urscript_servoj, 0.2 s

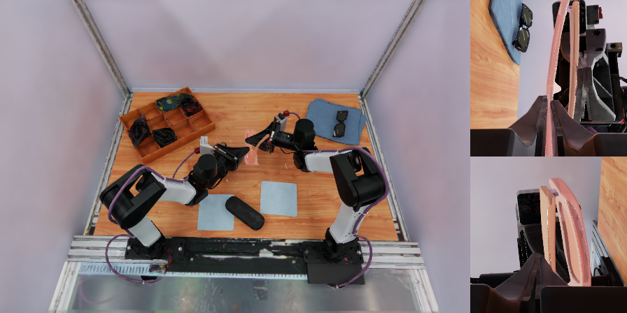R joints 20 104 47 52 -51 87, 345 -18 191, 34 94 -6, -5 -4 -100, 0. L joints -44 94 29 59 -12 -85, 317 -3 169, 84 -53 -10, 3 -13 99, 5. Camera -166 12 957, 50 2 -87, 2 -100 -1
servoj([0.3450, 1.8173, 0.8156, 0.9097, -0.8844, 1.5219]) # right
rq_move(255) # right
servoj([-0.7719, 1.6336, 0.5073, 1.0353, -0.2106, -1.4900]) # left
rq_move(241) # left

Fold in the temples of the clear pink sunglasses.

servoj([0.3487, 1.8229, 0.7885, 0.9740, -0.8625, 1.5252]) # right
servoj([-0.7718, 1.6264, 0.5078, 1.0530, -0.2102, -1.4931]) # left
rq_move(255) # left
